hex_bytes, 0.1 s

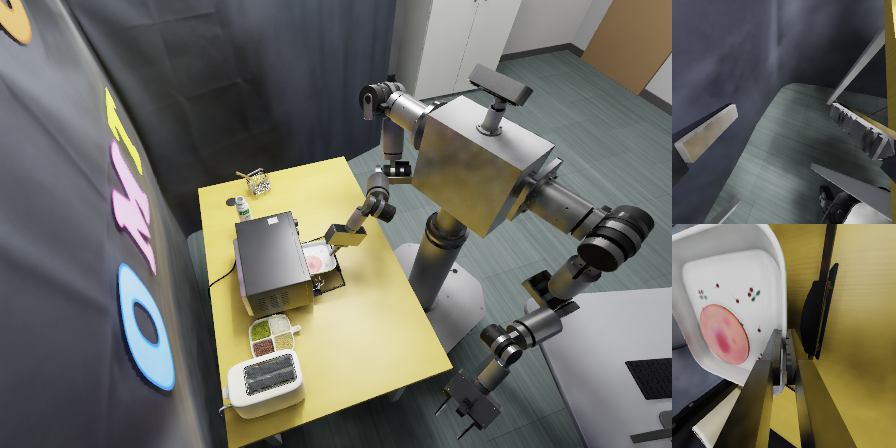R -14 1173 770, -45 88 -14, 84 47 27, 4. L 347 1211 173, -55 67 -50, -65 3 76, 78. Base. Camera 1283, 0 79 62, 100 0 0

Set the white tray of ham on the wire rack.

7F371887A8017FA813FFF80080080080080080000B800800800
